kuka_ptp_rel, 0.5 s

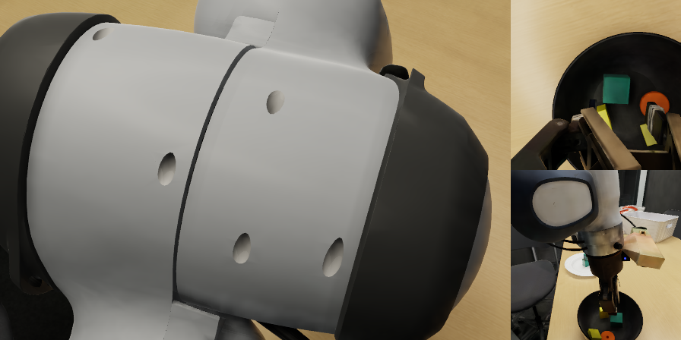R joints -19 -12 -11 -157 -14 155 -134, 379 -212 84, 11 -14 -98, -90 -44 -4, 51. Camera -187 2 856, 63 -13 -77, -20 -98 0

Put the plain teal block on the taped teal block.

PTP_REL {A1 -0.05, A2 0.44, A3 -0.03, A4 0.03, A5 0.02, A6 0.43, A7 -0.03}
GRIP(50.6)
